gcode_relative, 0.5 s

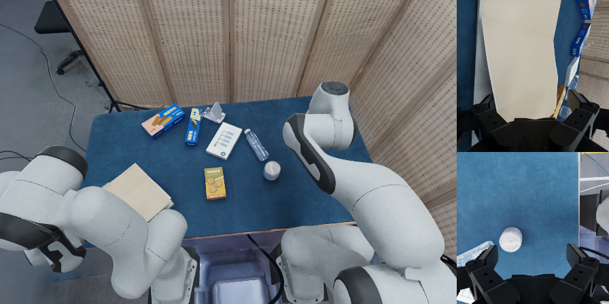R 324 -252 293, -4 0 -100, -100 2 4, 85. L 207 469 61, 60 -63 -49, 46 -22 86, 85. Camera -128 35 1112, 50 -1 -87, -3 -100 0

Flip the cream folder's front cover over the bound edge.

T2 G91 G1 X15.7 Y14.4 Z20.8 A-4.3 B4.9 C3.5 S85.0
